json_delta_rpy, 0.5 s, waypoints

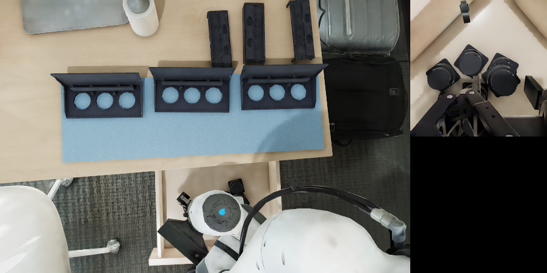R 382 222 -159, -12 16 -98, 81 58 -1, 57. Camera 525 199 793, 6 -6 -100, -24 -97 4

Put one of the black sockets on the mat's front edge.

{"arm": {"position": {"x": 4.4, "y": 1.9, "z": -23.3}, "rotation": {"roll": -0.8, "pitch": -0.8, "yaw": 0.4}, "grip": 0.65}}
